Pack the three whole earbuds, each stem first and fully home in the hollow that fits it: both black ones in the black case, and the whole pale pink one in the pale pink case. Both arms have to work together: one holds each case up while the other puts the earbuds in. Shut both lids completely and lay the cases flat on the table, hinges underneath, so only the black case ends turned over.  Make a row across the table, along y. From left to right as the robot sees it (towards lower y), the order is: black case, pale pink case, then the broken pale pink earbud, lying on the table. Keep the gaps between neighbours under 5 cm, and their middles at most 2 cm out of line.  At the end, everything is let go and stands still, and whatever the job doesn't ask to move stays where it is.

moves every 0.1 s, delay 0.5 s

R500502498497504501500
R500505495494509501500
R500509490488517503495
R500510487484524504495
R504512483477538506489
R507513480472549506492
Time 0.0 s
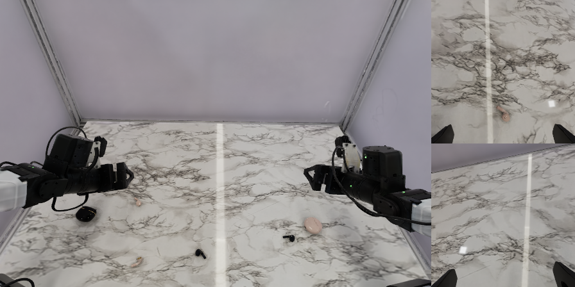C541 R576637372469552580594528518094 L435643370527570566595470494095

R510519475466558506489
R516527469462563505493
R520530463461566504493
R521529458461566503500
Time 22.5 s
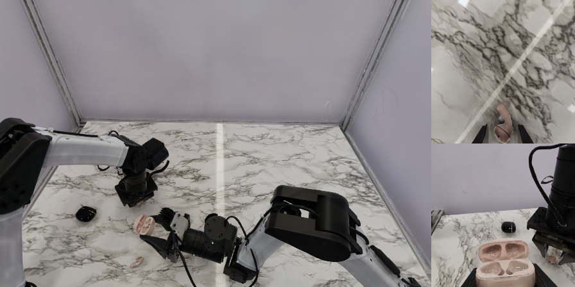C541 R460649335404495528528493596049 L445671369484597517581503559026

L500502497499501500495
L500502496498501500495
L499502496498500500495
L499502496498500500495
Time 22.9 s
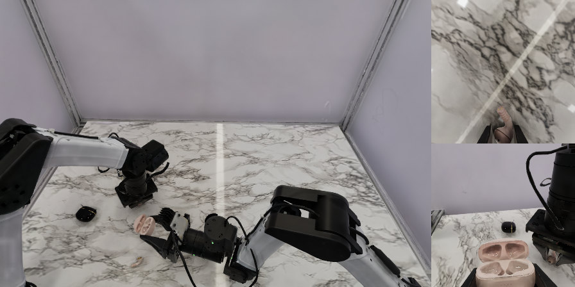C541 R460649335404495528528493596049 L445672369485597518581502558021

L499502496498500500495
L499502496498500500509
L499502496
L499502496
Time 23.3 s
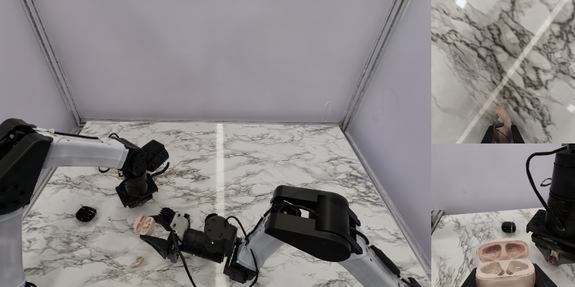C541 R460649335404495528528493596049 L445672369485597519582501558016

L499502496
L499502496
L499502496
L499502496
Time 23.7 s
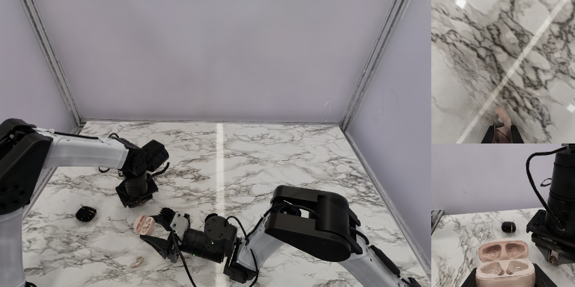C541 R460649335404495528528493596049 L445672369485597519582501558016

L499502496
L499502496
L499502496
L499502496
L499502496
L499502496
L499499496
L499496496
L499485495
L500473495
R499501506 L501456495
R498501512499501500490 L503440496
R496501525497502500490 L508418500502500498500
R495501538495503501490 L509405499503500498500
R493498547495504502490 L507407492499497495500
R494498547495504502490 L504415485494494492500
R494499536495502502490 L503435477485489483500
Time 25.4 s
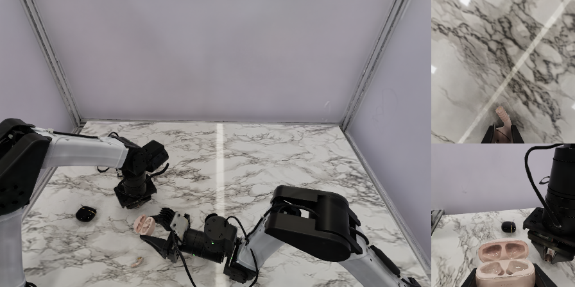C541 R460649335404495528528493596049 L445668367483597515582505557016

R494499525496500501490 L504449474478484475500
R494499514497499501490 L508463470470478465500
R495498507 L511468471465474457500
R496496505 L519471470462473451500
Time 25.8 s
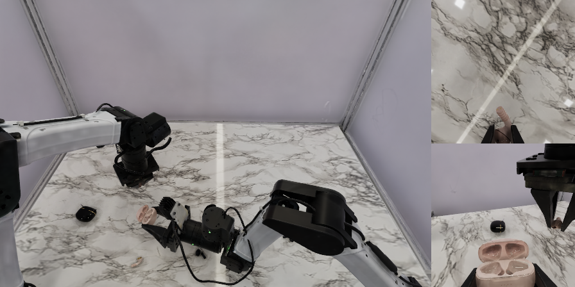C541 R459650347406496533533497594049 L450644369489598518583499556016

R497495504 L526470470461473448500
R497495505 L527478471465476452500
R497494505 L528481476471479457500
R497495505 L526486485481483464500
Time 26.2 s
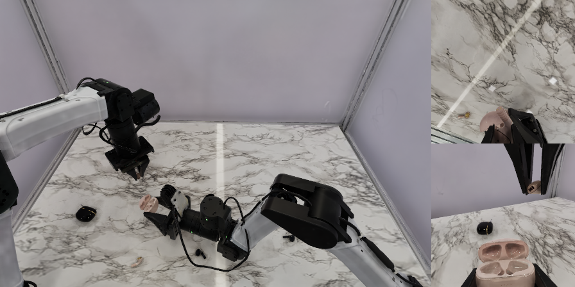C541 R459651352406498534534501594049 L452635363512599495572494569016

R499496504 L523489493488485470500
R500498502 L518488501495489478500
L513486506499492485500
L509481510502494489500
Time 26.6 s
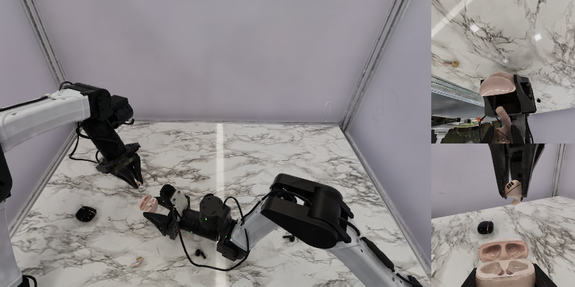C541 R458651352406497533533501594049 L455637354553579469551500586016

L506480509502495492500
L504481506501495493500
L503481505501496494500
L502481504501496494500
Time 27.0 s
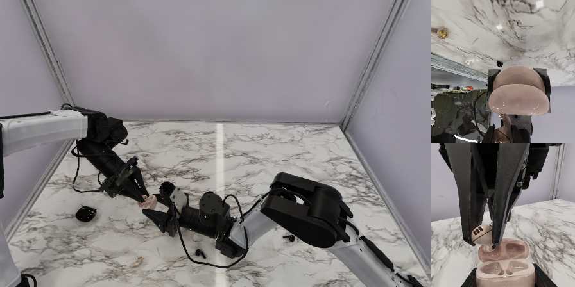C541 R458650353406496533533501594049 L460641350569564466543503590016

L502480504501496495500
L501481504501497495500
L501486504500497497500
L501493504
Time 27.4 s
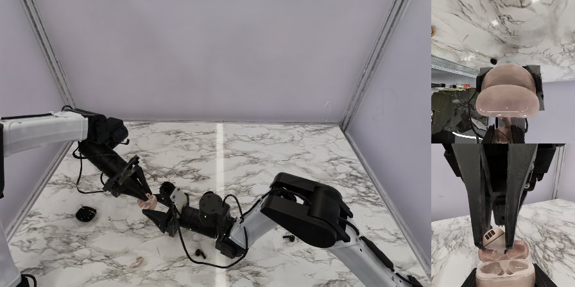C541 R458650353406496533533501594049 L461641351571563467542500591016

L501497503
L501498502
hold
hold
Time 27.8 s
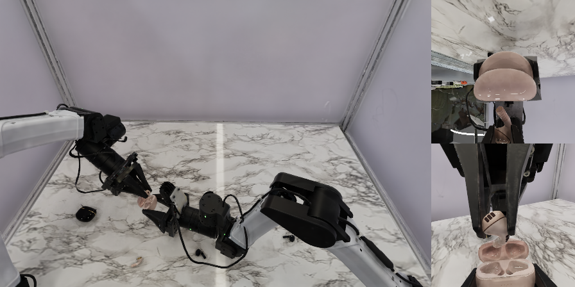C541 R458650353406496533533501594049 L461636352574560470539498592016

L499502499
L499502499
L499502499
L499502499
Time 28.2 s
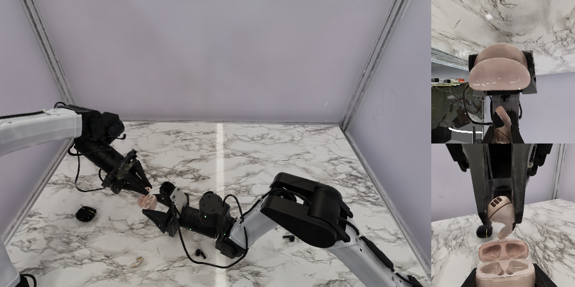C541 R458650353406496533533501594049 L462635353575559471538497593016

L499502500
L499502500
L500502500
L500505500500501500500
L500507501
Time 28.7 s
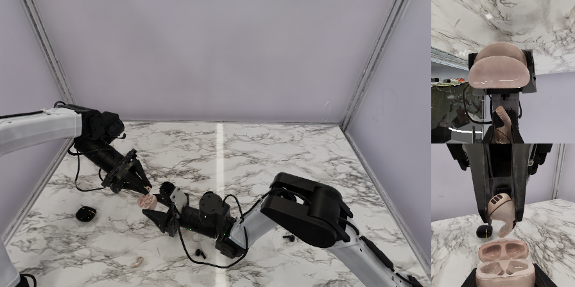C541 R458650353406496533533501594049 L462635352575559471538498593016

L500511501500501498500
L500513501
L500515501500502497500
L501516500500502497500
L501514499499502497500
L501514498500501497500
